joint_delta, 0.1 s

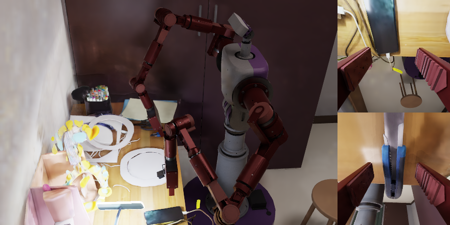R joints 19 100 102 78 -4 51 16, 366 -132 33, -35 -1 -94, 5 -100 -1, 56. L joints 34 50 -47 -116 -75 122 -60, 373 396 145, -2 0 -100, -3 -100 0, 57. Camera 501 1496 1272, -9 -82 -56, -99 11 0

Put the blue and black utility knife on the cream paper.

R496501500498499498499499 L499500501500499499500499
